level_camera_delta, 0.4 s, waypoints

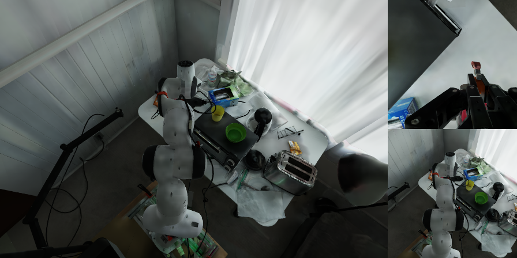R -33 1012 646, 2 100 -10, -100 2 -1, 10. Camera 1268, 0 89 45, 100 0 0

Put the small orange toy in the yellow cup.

R646419480509536500490
